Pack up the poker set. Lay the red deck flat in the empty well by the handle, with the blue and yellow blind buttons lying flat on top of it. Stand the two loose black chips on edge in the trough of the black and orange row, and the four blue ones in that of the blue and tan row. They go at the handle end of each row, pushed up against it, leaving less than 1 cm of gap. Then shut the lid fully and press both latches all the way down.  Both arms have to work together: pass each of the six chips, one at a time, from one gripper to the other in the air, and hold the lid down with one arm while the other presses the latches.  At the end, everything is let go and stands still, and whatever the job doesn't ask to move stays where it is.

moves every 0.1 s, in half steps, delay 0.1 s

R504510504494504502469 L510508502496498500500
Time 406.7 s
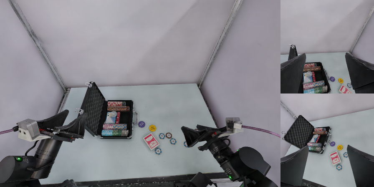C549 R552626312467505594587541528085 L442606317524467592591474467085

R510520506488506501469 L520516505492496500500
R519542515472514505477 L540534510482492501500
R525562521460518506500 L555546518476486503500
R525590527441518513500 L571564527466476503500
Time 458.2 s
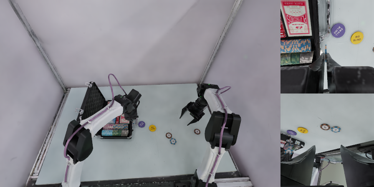C549 R574692354475597493567512427054 L490694360511592537599488500003

R633574486514460457500 L456512494491502518498
R612566493514466463500 L460510492493500516498
R582558500511474472500 L462510490491500514498
R562554503509480480500 L464508490491500514498
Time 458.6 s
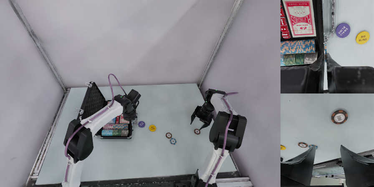C549 R592702351492600497578504438054 L489695361509592537600491498003

R542544502505486486500 L464510490491500514498
R528538501502488490500 L466510491491500514498
R520530499500492492500 L468508491491500512498
R514526495498494494500 L478506491494500508498
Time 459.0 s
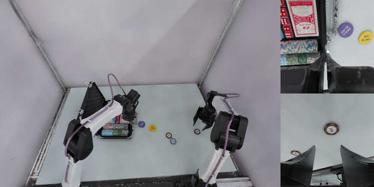C549 R597706352498600501581502442054 L486696360506594535600495498003

R512524493496494496500 L488502493
R510522490494496496500 L498498496
R511522488494496496500 L502496498
R511522488494496496500 L504496500
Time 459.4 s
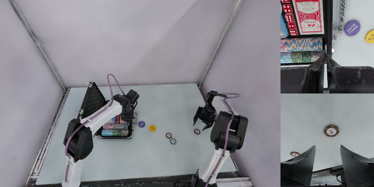C549 R597706353498600502582502443054 L484697359504594533600497498003

R509520488494496498500 L504496502
R506516492 L504496500
R502512498 L504496502
R500510498 L504496502
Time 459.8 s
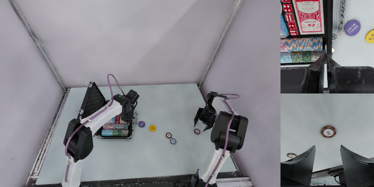C549 R599708351500600500583500444054 L484697359503594533600497498003

R498510498 L504496502
R496506498 L504496500
L504496502
L504496502
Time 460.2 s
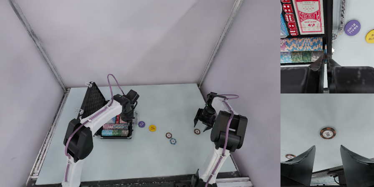C549 R599709351500600499583500444054 L484697359503594533600497498003

L504496502
L504496500
R500518500 L504506502
R502538502 L504516502
R502552502 L502530504
R502558504 L498544502
R504544508 L492552498
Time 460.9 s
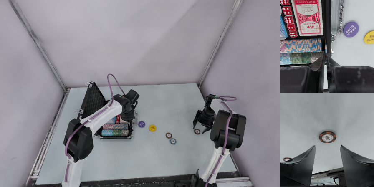C549 R598716350499600497583499444054 L485698361505594535600496498003

R506532510506502498500 L486552495
R505516514508500498500 L484540497
R506506510506500498500 L482530499
R504502508 L480520499
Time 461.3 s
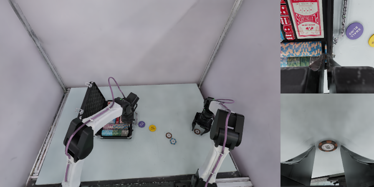C549 R598719350499600498583499444054 L483703360504594534600497498003

R504502508 L482512499
R504502508 L484510497
R504502508 L488506495
R504502508 L490506494
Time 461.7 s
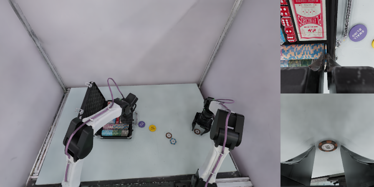C549 R598719350499600498583499444054 L482705361504594534600497498003

R504502508 L490504494
R504502508 L490504494
R504502508 L490502494
R504502508 L496496498
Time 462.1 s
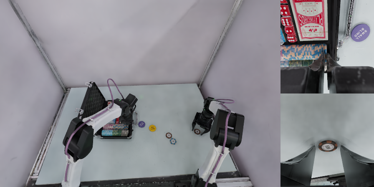C549 R598719350499600498583500445054 L481706360503594533600497498003

R504502506 L498494498
R504502506 L502496500
R504502506 L502498498
R504502506
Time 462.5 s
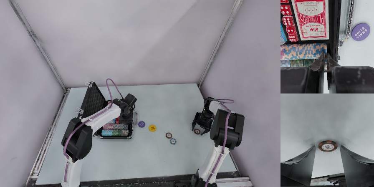C549 R598719350499600498583500445054 L481705360504594534600496498003

R504502506
R502502506
R502500506504502498473 L500500500500498500514
R504500506504502498473 L500500500500498502508
R502500504502502500480 L500500500500498502506
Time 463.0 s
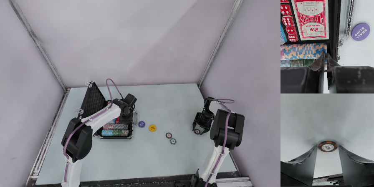C549 R599719351500600499583500444039 L481705360504594533600496498012

R498500502500502500490
R498496502500502500490 L500496500
R498494502500502500490 L500492500
R494484502500502502490 L502484500502498500500
R488474501498504504490 L502476498
R466460503496510508490 L512456497508494490500
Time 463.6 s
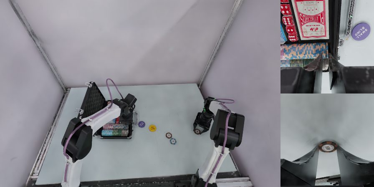C549 R599719351500600499583500444039 L481705360504594533600497498010

R446446504491514514490 L520440495513490483500
R414428502487524521490 L534420491523484469518
R382414495479528531490 L547414488528478459518
R344412485470536541490 L569414481536472446514
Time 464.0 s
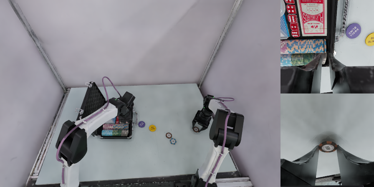C549 R595716354498600501579502439039 L481696359509591540599489503020

R321410476464542548490 L591408484543468434500
R303410471458550554490 L603412486547464428500
R295412469453554558490 L606410497551460424500
R293408471451558560490 L598422510547462430500
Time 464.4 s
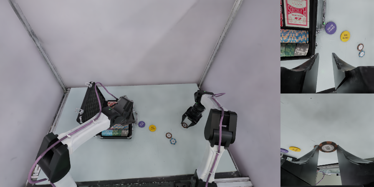C549 R569706357476597495565512425039 L492683352527575560590458511027

R293406475449558560490 L587432518543464438500
R299402477451558558490 L571446525534470449500
R305398481452556556490 L557458525530474459500
R327400480456550550490 L541472520521482471500
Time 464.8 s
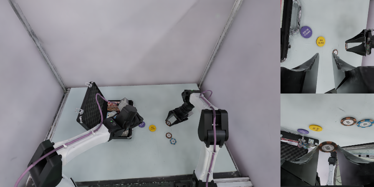C549 R541699356452587488543512411039 L503677352534557574576436514027

R347400481462544546490 L531484517515486481500
R379404481468538539490 L521490515511492488500
R401406484475532531490 L516498511506494494500
R429418483479522523490 L514504507504496496500
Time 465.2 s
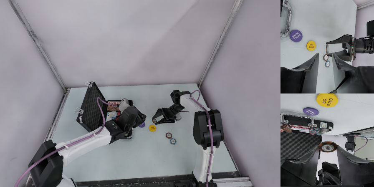C549 R522692356437577489526506404039 L505674354535550579570430514027

R449430480481514517490 L512508505
R467444477483508513490 L514508505
R479450475485506511490 L514510503
R483452473488502509490 L512512503
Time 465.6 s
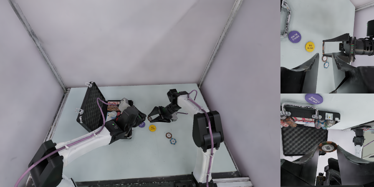C549 R518689357434575490519504402039 L506673354535549580569429513027

R485454471490500510490 L508514502
R485454469490500510490 L502516502
R485454469490498510490 L500512502
R487458469490498508490 L498506500
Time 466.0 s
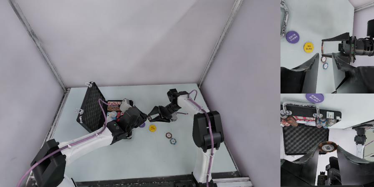C549 R517687357432573491518505402039 L507674354534549580569429513027

R491472474490498506490
R497486482490500502490
R500496490492500500490
R502500496
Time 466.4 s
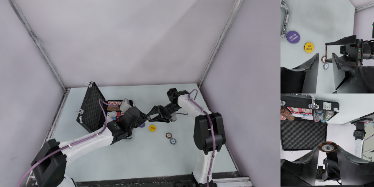C549 R516683354430571488519502402039 L507675354534549580569429514027

hold
R502500506
R502500508
R502502508
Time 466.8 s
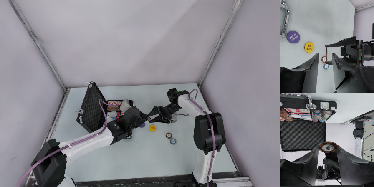C549 R516683354431571487519500402039 L507675354534549580569429514027

R502506504
R502508502
R502508502
R502508502
R502508502 L504504500
R502508500 L508508500
R502508500 L518518503
R502508500 L528526505
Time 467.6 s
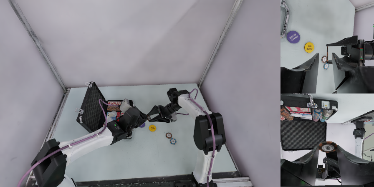C549 R516682354431571487519501402039 L507675354534549580570429514027

R502508500 L530524505
R502506500 L528514505
R502506500 L520496507
L514486509504498496500
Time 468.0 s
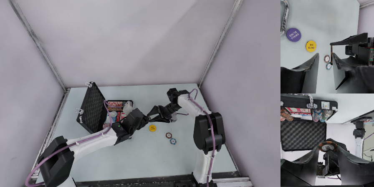C549 R516683354431571487519501402039 L510681354534552579571431514027

L512484509504498496500
L512482509504498496500
L512482509504498496500
L512482509504498496500
L510482506504498496500
L510482506
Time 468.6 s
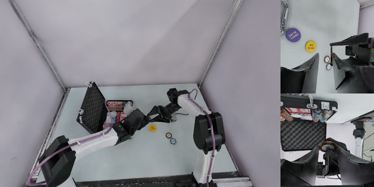C549 R516683354431571487519501402039 L511681355533551579571431515027

L506484504
L504488502
L502494502
hold
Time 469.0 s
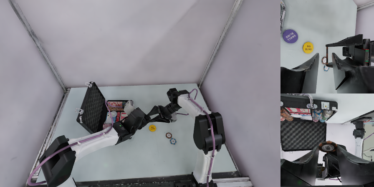C549 R516683354431571487519501402039 L511680355534550580570430514027

hold
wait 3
L500500500500502500473
L500500500500502500473
L500500500500502500482
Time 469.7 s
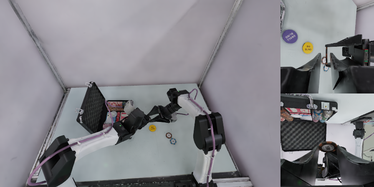C549 R516683354431571487519501402039 L512679355534549580570429514003

hold
hold
hold
R500500500500500500524
R500500500500500500524
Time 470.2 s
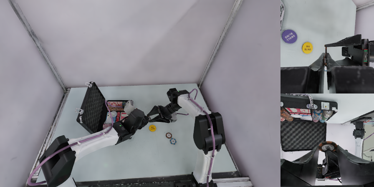C549 R516683354431571487519501402041 L512679355534549580570430514003

R504498500500500500520 L496498498
R508496502 L494496498
R518496503502498498500 L486492501500502504498
R528494501504494496500 L480490505500502506498
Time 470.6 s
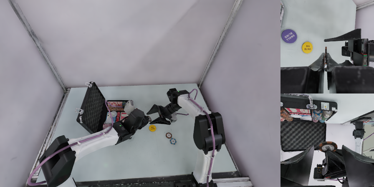C549 R516683354431571487520501402061 L512679355535549580570430513003

R542498498508482492500 L465492522497504516498
R552500494515472487500 L450494542497506524498
R561504485525454481492 L433498567496510538498
R567508473531440475492 L424516583494514550498
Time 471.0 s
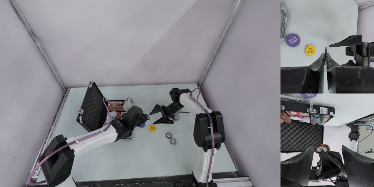C549 R522685354435575485529505404060 L507676361533550580574434511003

R574518459537422468494 L418548598487518567498
R580528453542410462500 L413574606483522579498
R584536448546400458500 L414588600480524581498
R588540448550396454500 L414592588481524579498
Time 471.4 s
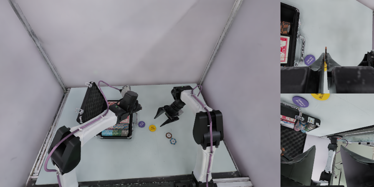C549 R531689350451585480557514419054 L498678379523557578588453508003

R588540450552394454500 L423586567481522567498
R586538448554392454500 L434576555483520557498
R582532464554402460500 L446564534486516541498
R577532479554410464500 L455552522489510532498
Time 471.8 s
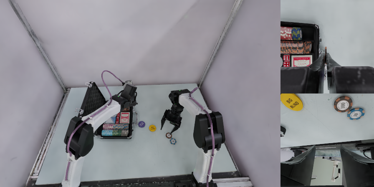C549 R544698339482596480593510464054 L489690393511567573599483500003

R566536495547428470500 L466540509491506520498
R556542502541440476500 L476530505493502514498
R541536514533458483500 L482520501494500508498
R529530519528472489500 L484514499496500506498
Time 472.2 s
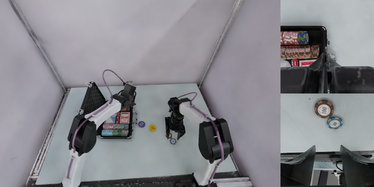C549 R552706333497599489600503495054 L486694395509570571599490497003

R517518525524482493500 L484512499496498504498
R511510525520490495500 L484510499496498504498
R505496524516494497500 L484510499496498504498
R503488522514496499500 L484510499496498504498
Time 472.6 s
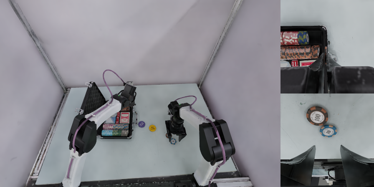C549 R554711333499600494600501501054 L486694395509570571599490497003

R503486518512496499500 L486510499
R503486514512498499500 L490510498
R503486514510498498500 L496508496
R501484512510498498500 L500506496
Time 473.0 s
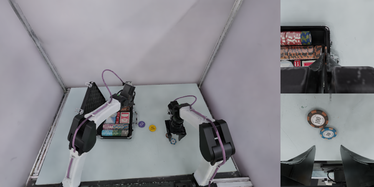C549 R554711334499600495600501502054 L484695395508571570600491498003

R501484512508498498500
R502488510508500498500
R500492508 L502496502
R498496506 L502496502
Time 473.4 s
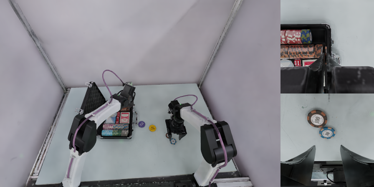C549 R555709335500600499600500503054 L484696395507571570600492498003

R498500504
hold
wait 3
R498518502 L502508502
R496538504 L502516502
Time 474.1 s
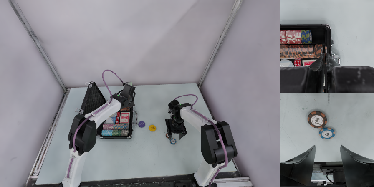C549 R555709336500600500600500503054 L484696395507571570600492498003

R498554502 L500530502
R498566496 L500542504
R500564490494500500500 L494550502
R500554492 L488554497
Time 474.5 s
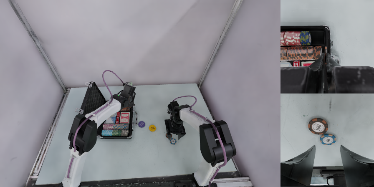C549 R554715337500600502600500503054 L485698396508570571600491498003

R500538494 L484546495
R500528494 L480534499
R500524490494500500500 L482524501
R503522486492500500500 L482520499
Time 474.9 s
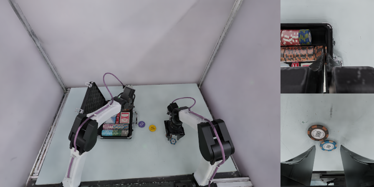C549 R554717338499600504600501503054 L483702395507571570600492498003

R503522482490500498500 L486518497
R503520482490500498500 L490516496
R503512488494500500500 L492512494
R500504494 L494512494
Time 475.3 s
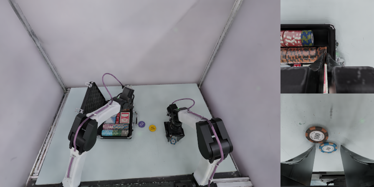C549 R554719336500600500600500503054 L482702396507571571600492498003

L494512494
L494512494
L494508494
L496502498
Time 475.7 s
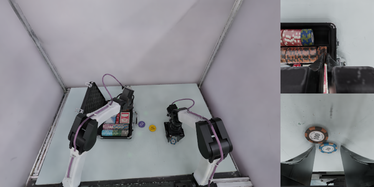C549 R554719336500600500600500503054 L482704395507571570600492498003

L498496500
L498496498
L496496496
L498496494
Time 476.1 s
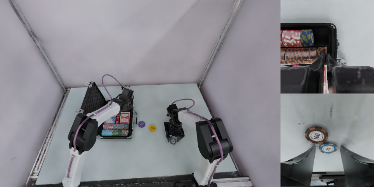C549 R554719336500600501600500503054 L482704396508571570600492498003

L498496494
L498496494
L498496496
L498496496
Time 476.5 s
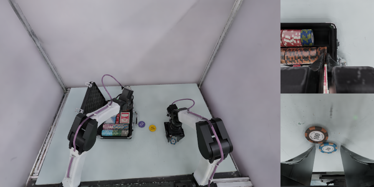C549 R554719336500600501600500503054 L482704395508571570600491498003

L498496496
R502500498498500500474 L498496496500498500514
R502500498498500500474 L498496498500498500508
R500500498498500500480 L500496500502498500506
R500500500500500500490
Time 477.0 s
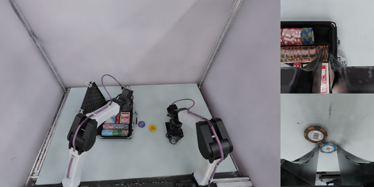C549 R555719336501600501600499503039 L482704395508572569600492497011

R500494500500500500490 L502492504
R500492500500500500490 L502488504
R496480502498504502490 L504478502502498498500
R494470504496506504490 L506468498502498496500
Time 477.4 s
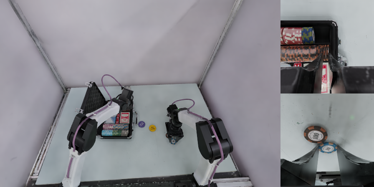C549 R555719336501600501600499503039 L481705394507572569600492498010

R481456511492516510490 L515450483501498488500
R469440525489526516490 L527434469501496480500
R452426542485542523490 L545416442500494464518
R442422542477554529490 L558414414496494454518
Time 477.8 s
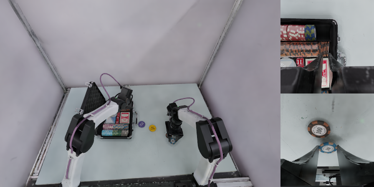C549 R551714338496600496600504496039 L481697391508571570599487501014

R428420541466568537490 L579418379491494442514
R416418536456580542490 L598418360489494431500
R404414538450588548490 L606426357487494425500
R398408542448594552490 L608428365487492423500
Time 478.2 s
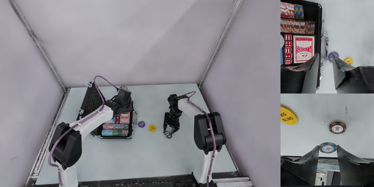C549 R542706345476596486591517463039 L489684371524570567593463505027

R394404539448594552490 L605438394489492427500
R394400541450592552490 L598448414491490436500
R400402538454582548490 L585466444492492448500
R408406540460574544490 L574478461494494458500
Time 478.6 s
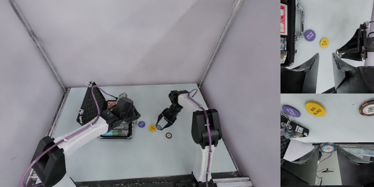C549 R529697350450584481563521425039 L500677354540564566579440511027

R422414537470558537490 L559488485497496470500
R432420535479548531490 L548494498499498478500
R445430524489532524490 L538494502501500484500
R455436512495520518490 L532498503503502488500
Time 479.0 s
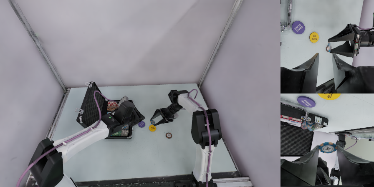C549 R521692354436575483540513409039 L504675352544561566572432515027

R470442505501512514490 L530502501502504492500
R478448505503508512490 L528504501502504494500
R484454503506504510490 L526504499500504494500
R486456503506502510490 L526504499500504494500
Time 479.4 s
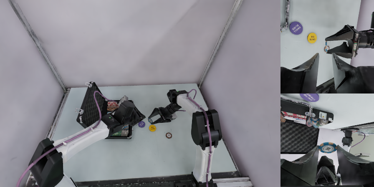C549 R519690354434573485535512407039 L505675353544560566571431515027

R486458501508502508490 L524506499500504494500
R486458501508502508490 L518508501
R488462501508500508490 L510512502
R490470502506500506490 L504510502
